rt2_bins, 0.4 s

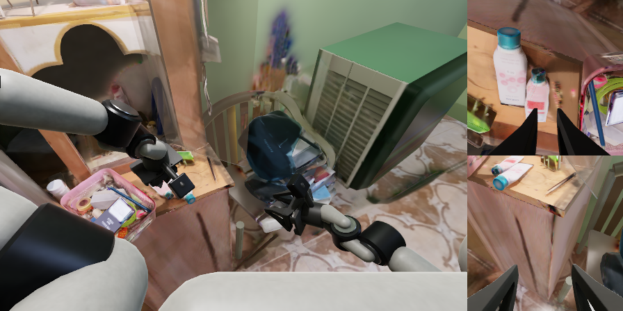R 400 -39 46, 49 77 -40, 84 -53 0, 49. L 430 251 102, 11 12 -99, -74 67 0, 17. Base. Camera 66 61 578, 69 1 -72, 0 -100 -1

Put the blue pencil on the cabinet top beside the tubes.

0 128 128 128 128 128 128 116 125 171 130 149 114 156 206 128 128 128
